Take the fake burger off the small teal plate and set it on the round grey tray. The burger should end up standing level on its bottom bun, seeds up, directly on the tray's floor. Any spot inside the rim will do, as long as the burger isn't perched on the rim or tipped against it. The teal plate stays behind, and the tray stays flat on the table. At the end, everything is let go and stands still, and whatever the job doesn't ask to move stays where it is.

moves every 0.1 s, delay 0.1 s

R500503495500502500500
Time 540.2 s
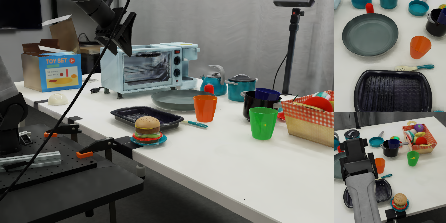C515 R467529514558565549565499424073

R501506490500504499500
R501514479501508499500
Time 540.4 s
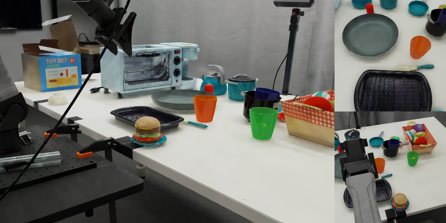C515 R467528514559565549565499424073

R500523467501512499500
R501531459500515500500
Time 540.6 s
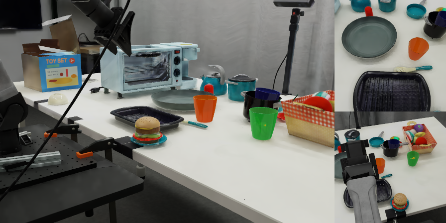C515 R467529511561563548563499422073

R503531458500516500500
R504529460501516499500
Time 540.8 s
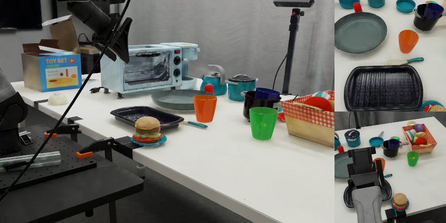C515 R466533504565563543557499418073

R505528460502517498500
R504528460502517498500
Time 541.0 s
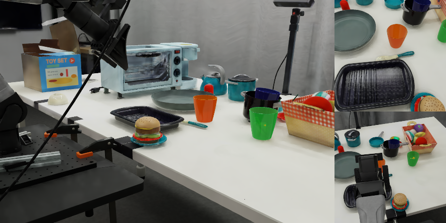C515 R467537497569562538550499413073

R504528461502516498500
R503522472501512499500
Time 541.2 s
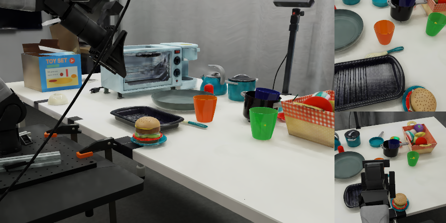C515 R467541491573560533542499409073

R503520476501511500500
R502518479501510500500
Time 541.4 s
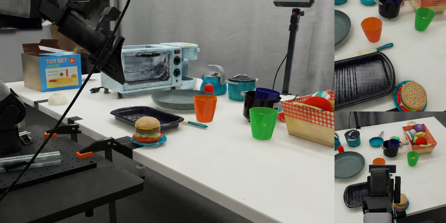C515 R468544486575559528536499407073

R502519477501510500500
R500520478501509501500
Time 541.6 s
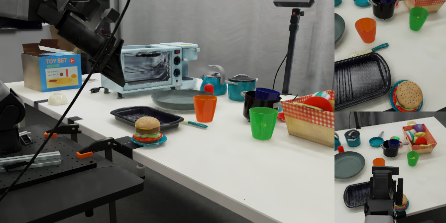C515 R468545483577558525532499405073

R500518483501507501500
R499516487501505501500
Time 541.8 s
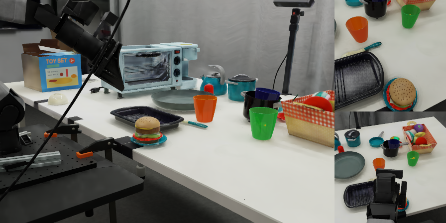C515 R469547479579558522527499404073

R498515490501504501500
R498514491501504501500
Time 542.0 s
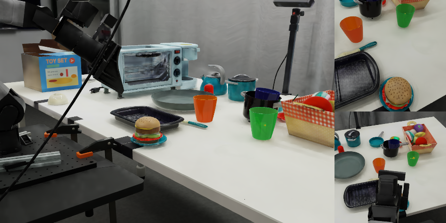C515 R469548477580557520525499403073

R498515492500504502500
R498515491500504502500
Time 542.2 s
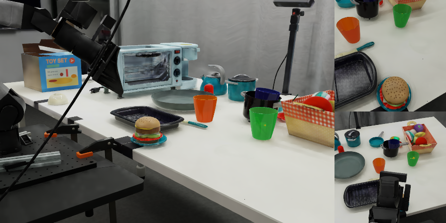C515 R469548476580556518523499403073

R498515491501504502500
R497514493501503502500
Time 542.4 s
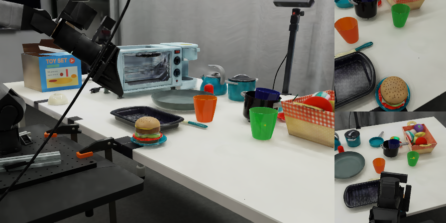C515 R469549475581556518522499402073

R497513496501502503500
R497511499
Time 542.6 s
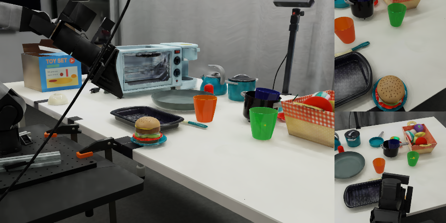C515 R469550474581556516520499402073

R497511499500501503500
R497511499500501503500
R497511499500501503500
R497511499500501503500
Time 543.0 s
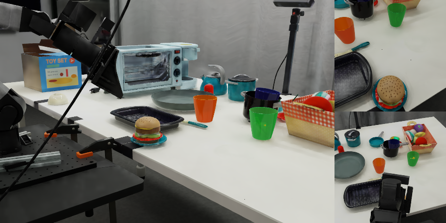C515 R469550474581556516520499402073

R498508499
R499505500
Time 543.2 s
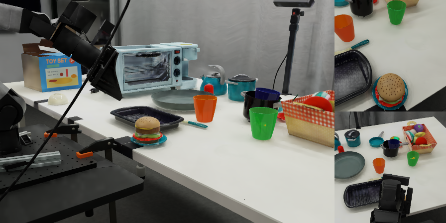C515 R469551474581557516520500402073

R500503500
hold
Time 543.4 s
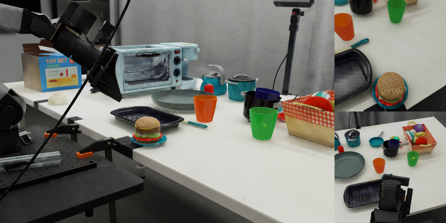C515 R469552474580557516519500402073

hold
hold
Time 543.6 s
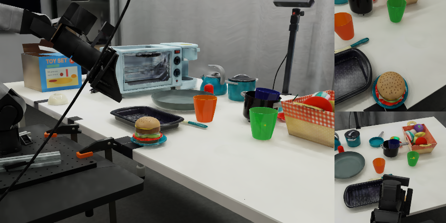C515 R469552474580558516519500402073

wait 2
R503503500
R506506501
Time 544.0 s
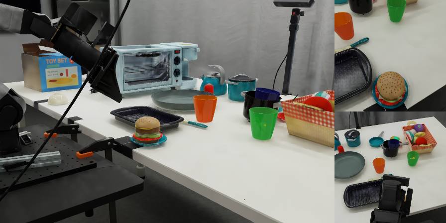C515 R469552474580558516519500402073

R514514502
R521519503
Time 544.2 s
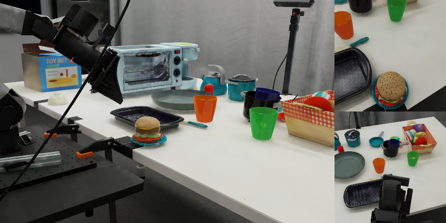C515 R470554474580558516519500402073

R527523504
R531521505501499497500
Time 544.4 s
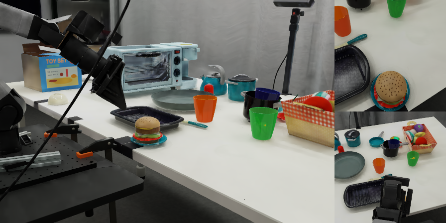C515 R472559474578561515519500402073

R525509504501499495500
R525505505501499494500
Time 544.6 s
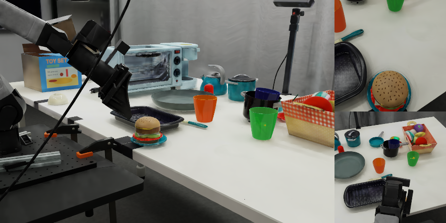C515 R475565475577563514518500402073

R524502506502498493500
R524506506501498495500
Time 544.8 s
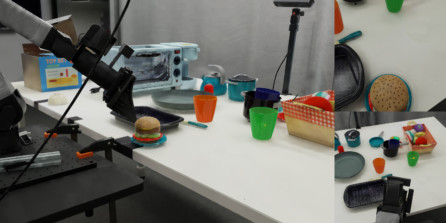C515 R478566475578561514517500402073

R517505505501498496500
R515503504501498497500
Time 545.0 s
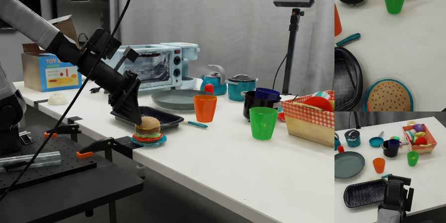C515 R481568476578560514517500401073

R513501504501498496500
R512502504500498497500
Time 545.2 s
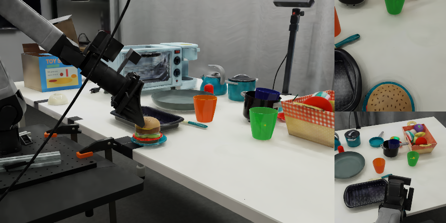C515 R483569476579560514517500401073

R511502504500498498500
R510501503
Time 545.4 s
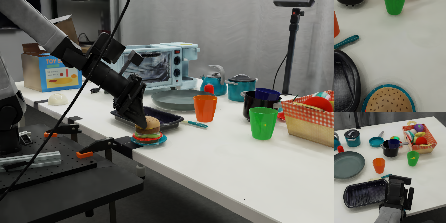C515 R485571476579559514517500401073

R510501503
R511500504500498498500
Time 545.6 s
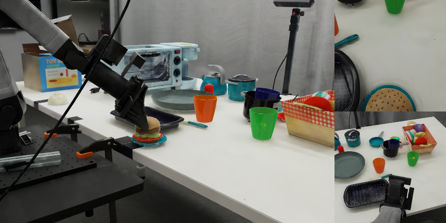C515 R485572476579560514517500401073

R510498503500498497500
R509496503500498497500
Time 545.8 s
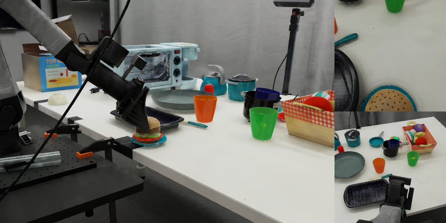C515 R486573477579560514517500401073

R507493503500498497500
R506494502500498498500
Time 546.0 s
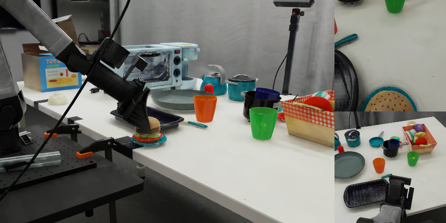C515 R487573477579559514517500401073

R505495502
R504495502
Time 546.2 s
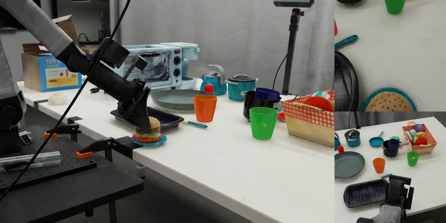C515 R487573477580559514517500401073

R504495502
R505494502
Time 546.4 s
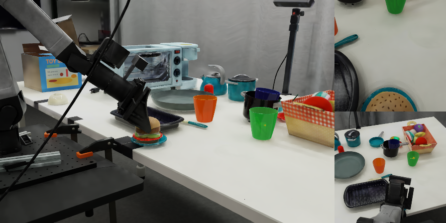C515 R487573477579559514518500402073

R504495501
R503496501
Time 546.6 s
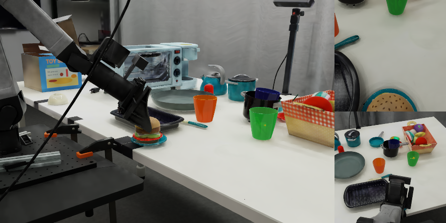C515 R487573477580559515518500402073

hold
hold
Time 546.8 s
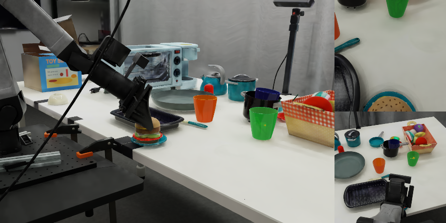C515 R488572477580558515519500402073

hold
R500501500500500500460
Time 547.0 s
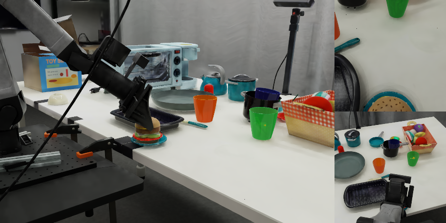C515 R488572477580558515519500402073

R500501500500500500460
R500501500500500500460
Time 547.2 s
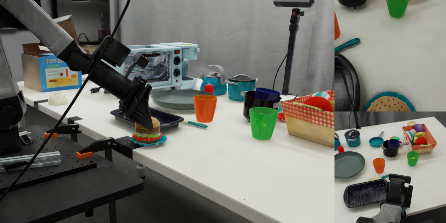C515 R488572477580558516519500402061

R500500499500500500460
R500500499500500500460
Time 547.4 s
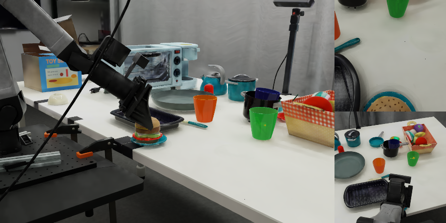C515 R488572477580558516519500402059

R500500499500500500460
R500494500
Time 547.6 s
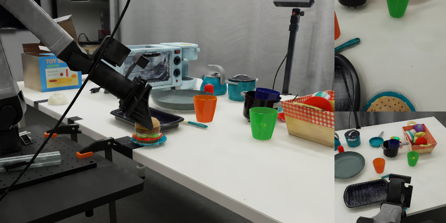C515 R488572477580558516519500402059

R499489500
R500473501500499500490
R500458501500498500490
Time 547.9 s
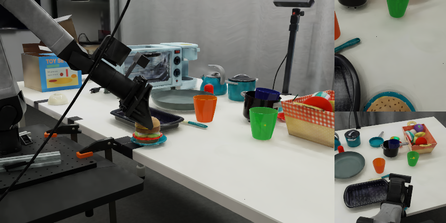C515 R488571477579559516519500402059

R502446517500494499490
R503443531500491499490
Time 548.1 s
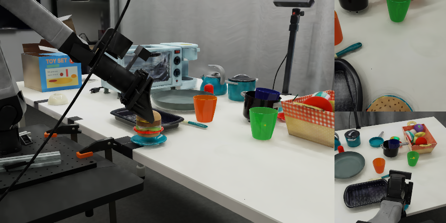C515 R490564478580558516520500402059

R501465540500490502490
R497488545499489505490
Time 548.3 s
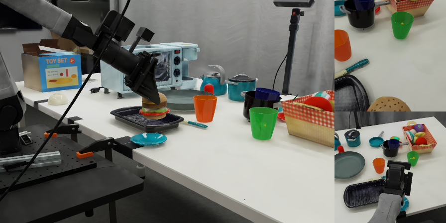C515 R493553483582554520524500403059

R496507543498491507490
R495515530497495508490
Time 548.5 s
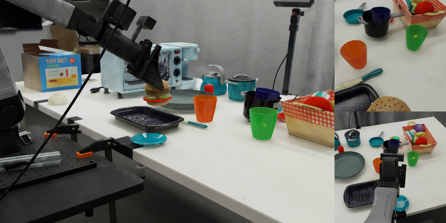C515 R494549491581553527531500405059

R498510531498496505490
R504501533499497502490
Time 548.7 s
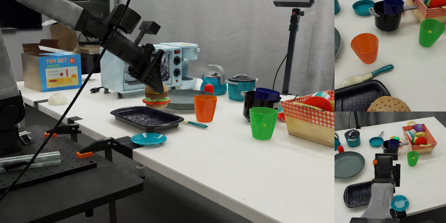C515 R493552496577557530536500407059

R508497540500496500490
R506497533
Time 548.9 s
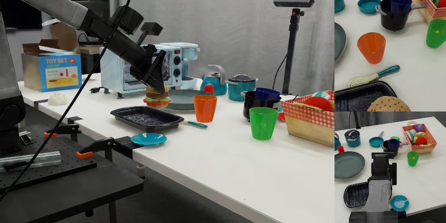C515 R494553502575558532539499408059

R506498533501497500490
R507498535501497500490
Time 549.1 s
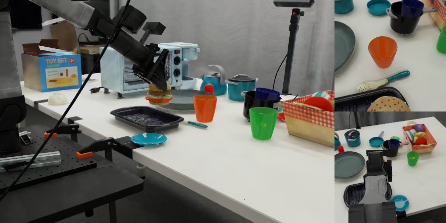C515 R495553508574558535543499410059

R510497542501496500490
R506498535501497500490
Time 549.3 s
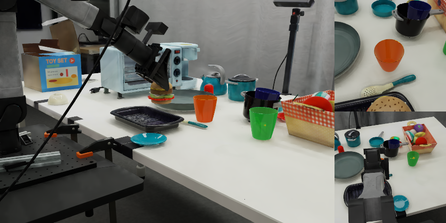C515 R497553514572558537545499411059

R505498534501497500490
R506499535500497500490
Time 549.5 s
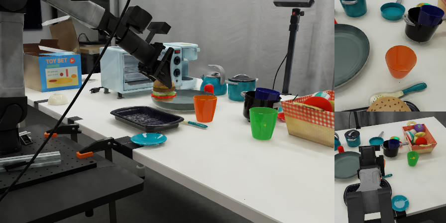C515 R498553520571558540549500413059

R509499542500495500490
R505500535500496501490
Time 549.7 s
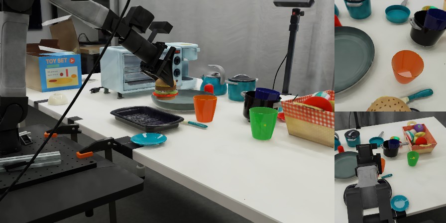C515 R500553526571557542551500414059

R503501534500496502490
R502502535499495502490
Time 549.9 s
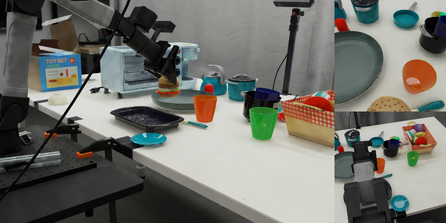C515 R502552532570557544554500416059

R504502542499494502490
R501504535499495502490
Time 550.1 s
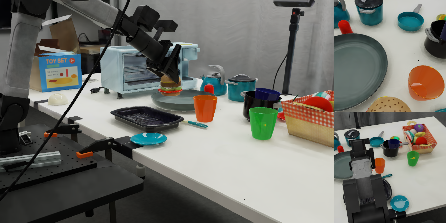C515 R504552537569557546556500417059

R500505534499495502490
R500505535499494503490
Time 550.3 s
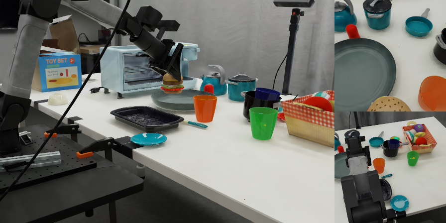C515 R505552544567556548558500419059

R503504542499493502490
R499504536499493502490
